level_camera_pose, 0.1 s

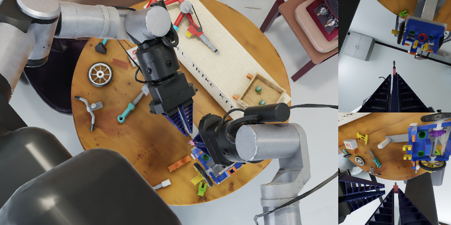R 68 1057 98, -39 91 12, 45 31 -84, 10. L 44 1061 125, 34 50 -80, 79 31 53, 14. Camera 1312, 0 99 16, 100 0 0
R517764274461591512545531416010 L511765281534550420579531553014

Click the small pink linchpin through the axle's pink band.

R517764274461591513545531416000 L511764282534549420579531553013
